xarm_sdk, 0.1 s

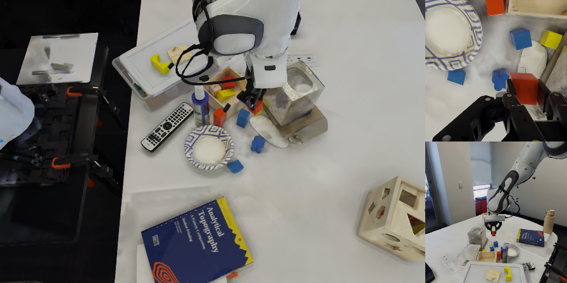R 632 15 178, 2 0 -100, 74 67 1, 29. Camera 493 -391 783, 3 44 -90, 100 -8 -1
arm.set_servo_cartesian([632.0, 15.2, 178.4, 179.2, 0.5, 132.4])
arm.set_gripper_position(279)

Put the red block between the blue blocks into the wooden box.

arm.set_servo_cartesian([626.7, 59.5, 187.5, 179.7, -0.5, 130.9])
arm.set_gripper_position(0)
